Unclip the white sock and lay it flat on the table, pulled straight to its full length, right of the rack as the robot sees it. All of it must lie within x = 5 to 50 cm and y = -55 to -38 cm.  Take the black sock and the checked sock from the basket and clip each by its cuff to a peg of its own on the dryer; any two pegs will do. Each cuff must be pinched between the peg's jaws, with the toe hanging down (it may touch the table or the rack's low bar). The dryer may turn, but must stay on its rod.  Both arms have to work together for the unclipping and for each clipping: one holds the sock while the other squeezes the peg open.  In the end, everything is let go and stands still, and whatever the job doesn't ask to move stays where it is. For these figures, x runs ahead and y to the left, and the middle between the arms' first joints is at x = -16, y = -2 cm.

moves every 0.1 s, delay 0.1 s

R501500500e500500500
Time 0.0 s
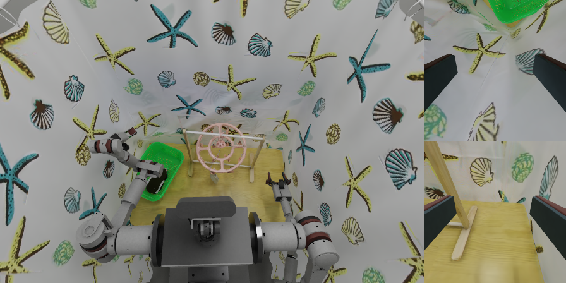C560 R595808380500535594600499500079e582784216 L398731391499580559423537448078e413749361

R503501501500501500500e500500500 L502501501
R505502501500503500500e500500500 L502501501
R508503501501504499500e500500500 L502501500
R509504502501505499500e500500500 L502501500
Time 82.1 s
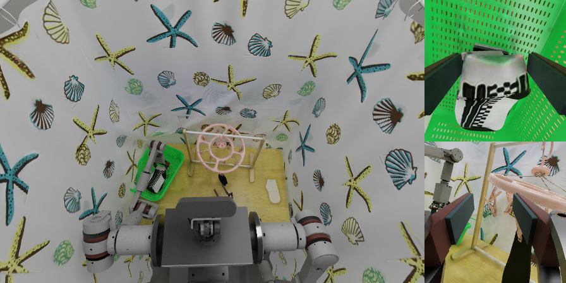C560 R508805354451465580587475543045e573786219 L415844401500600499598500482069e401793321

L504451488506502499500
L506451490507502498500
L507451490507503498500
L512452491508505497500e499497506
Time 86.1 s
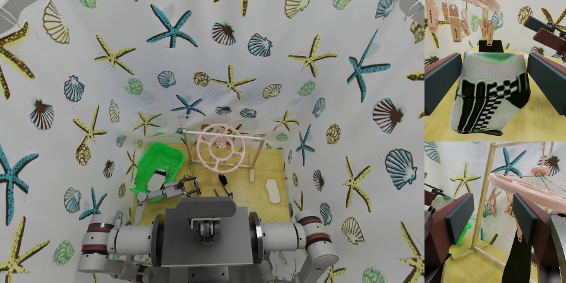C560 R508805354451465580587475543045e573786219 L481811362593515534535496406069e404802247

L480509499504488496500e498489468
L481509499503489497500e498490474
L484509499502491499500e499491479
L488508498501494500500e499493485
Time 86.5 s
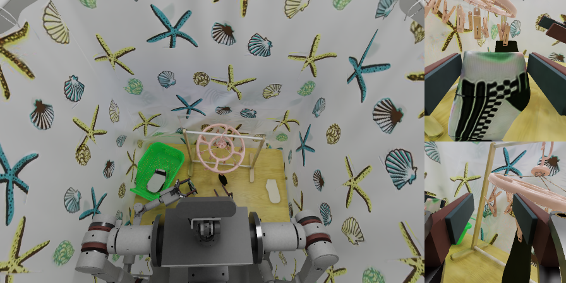C560 R508805354451465580587475543045e573786219 L473814362586507551551500414069e403798235

L492504499500496500500e500496491
L497502499e500498497
hold
hold
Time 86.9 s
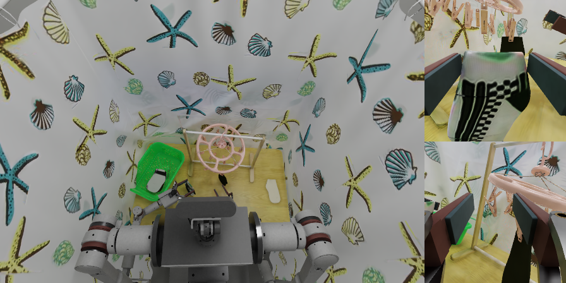C560 R508805354451465580587475543045e573786219 L470816362583507555555500416069e403796231

hold
hold
hold
hold
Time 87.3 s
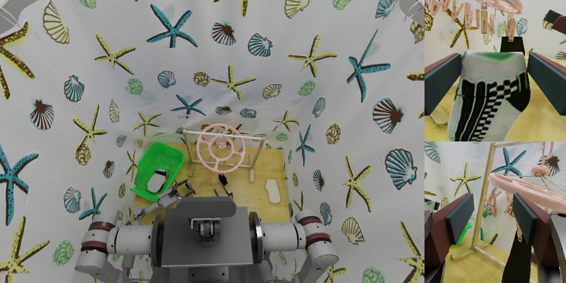C560 R508805354451465580587475543045e573786219 L470816362583507555555500416069e403796231

hold
hold
hold
hold
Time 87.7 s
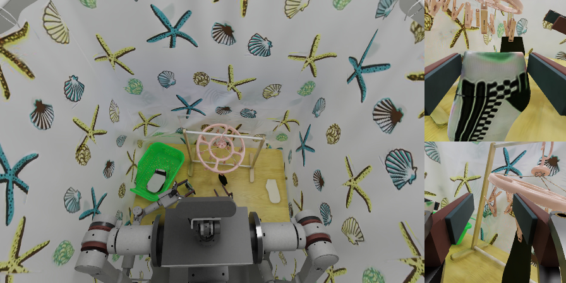C560 R508805354451465580587475543045e573786219 L470816362583507555555500416069e403796231

hold
hold
hold
hold
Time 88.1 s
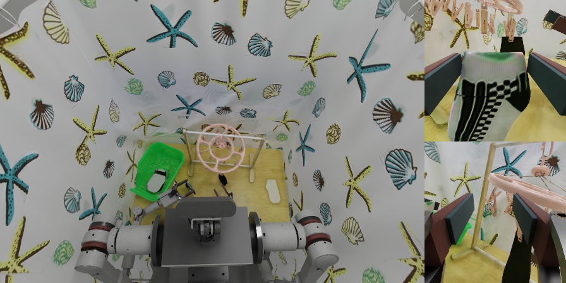C560 R508805354451465580587475543045e573787220 L470816362583507555555500416069e403796231

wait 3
R496500507501500500500e501506508
R485499525504499500500e501518526
R473495543507498499500e500529548
R467492552508498498500e500532559
R469490549508498497500e500526558
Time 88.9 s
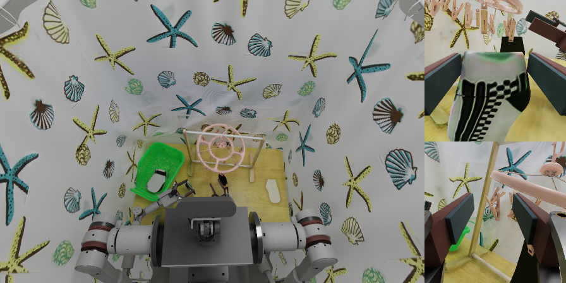C560 R500805365450461577586472542045e573793231 L470816362583507555555500416069e403796231

R479492533506498498500e500516541
R491496514e500506517
R498499503
hold
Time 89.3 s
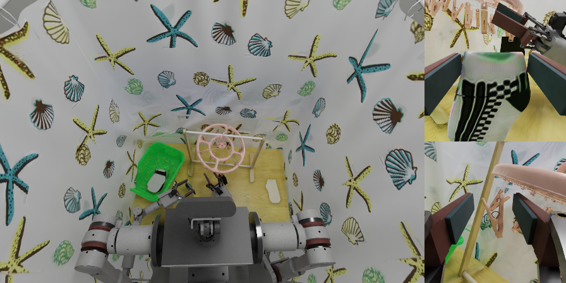C560 R493802377448457574585468542045e572800246 L470816362583507555555500416069e403796231

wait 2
R498498503
R497497505
R497497504
R497497504
R497498504
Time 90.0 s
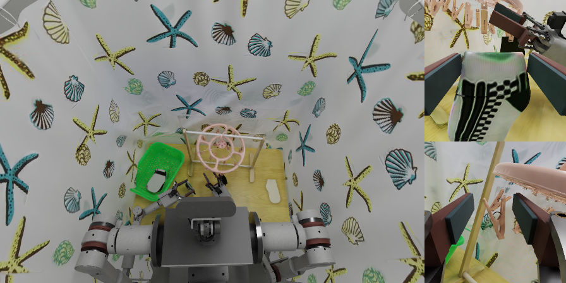C560 R492802378448457574585468542045e572800247 L470816362583507555555500416069e403796231

R498498504
R498498503
R498498503
R498498503e505502503
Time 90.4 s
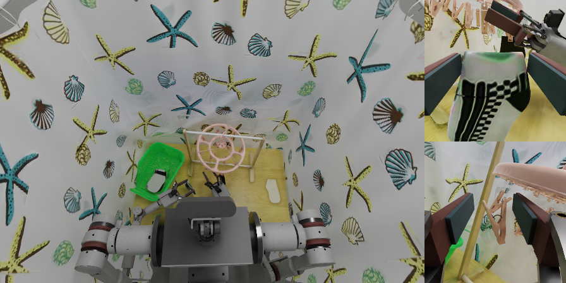C560 R491801379448457574585468542045e571800248 L470816362583507555555500416069e403796231

R498498503e505502503
R497498503
R497498503
R498498503
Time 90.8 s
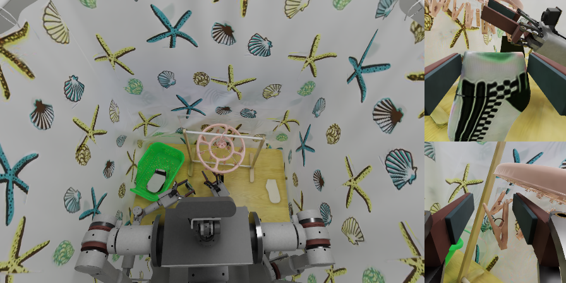C560 R490800380447457573585467542045e572801250 L470816362583507555555500416069e403796231

R498498503
R498498503
R498499502
R499499500500500500460
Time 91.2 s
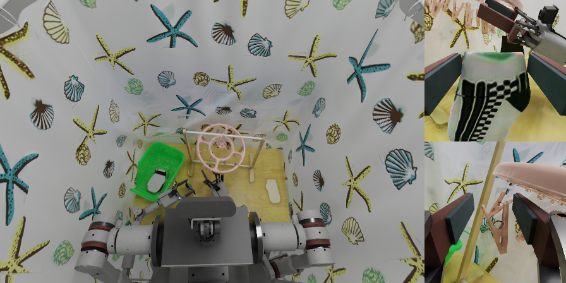C560 R490800382447457574585468542045e571801250 L470816362583507555555500416069e403796231

R500499500500500500460e505501500
R500500500500500500466e505501501
R500500500500500500485
R500500500500500500488
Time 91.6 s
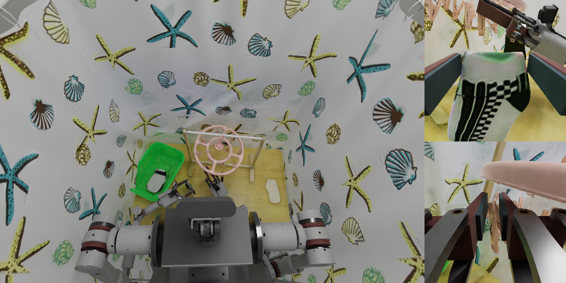C560 R489800382447457574585468542013e572801251 L470816362583507555555500416069e403796231

R500500500500500500488
R500500500500500500488
hold
hold
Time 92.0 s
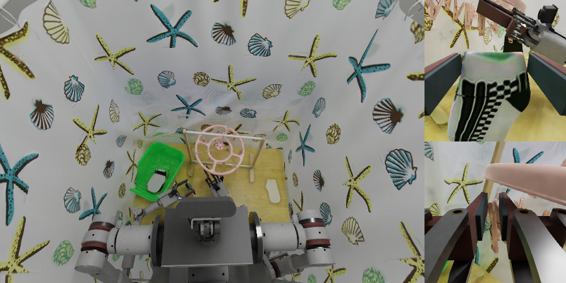C560 R489799382448457574585468542013e572801251 L470816362583507555555500416069e403796231

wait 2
R503500500496500502490e501499494
R510501501487500508490e501495481
R519500499478501514490e500489467
R524501496475503518490e500485460
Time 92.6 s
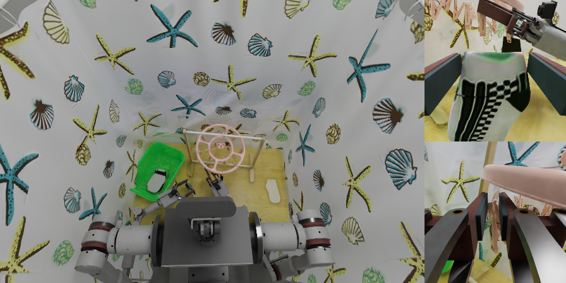C560 R492799383451464579587481545013e572800246 L470816362583507555555500416069e403796231

R523500493477503518490e500485463
R515500493484502512490e500489475
R507499496494501504490e500495489
hold
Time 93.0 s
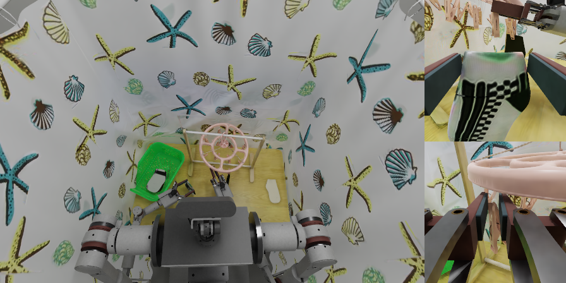C560 R500800381459479589589511543013e572795234 L470816362583507555555500416069e403796231

hold
hold
hold
hold
